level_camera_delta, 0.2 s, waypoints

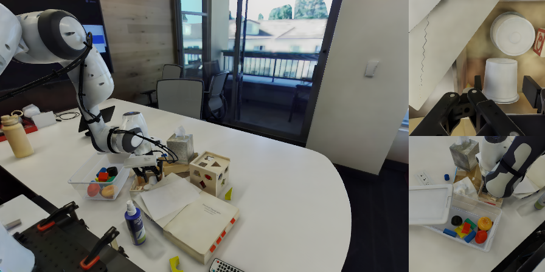R -258 623 785, 11 99 2, -99 11 -1, 54. Camera 666, -1 45 89, 100 1 0

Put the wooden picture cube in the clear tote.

R492456494500502500499
